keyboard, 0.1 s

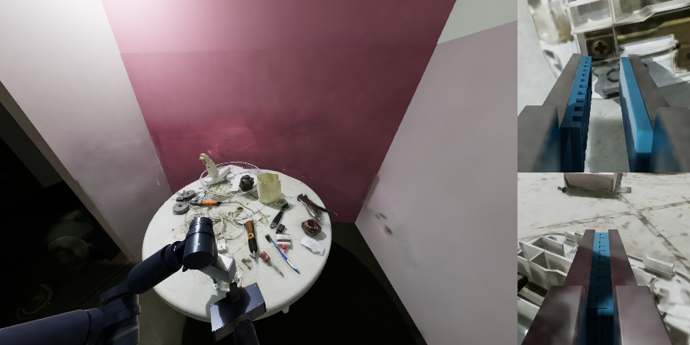R -112 631 300, -38 28 88, 92 0 40, 0. L -160 637 286, 1 100 1, 94 0 -33, 12. Base. Camera 666, 0 48 88, 100 0 0

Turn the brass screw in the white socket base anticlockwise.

L> a1 f1 x1
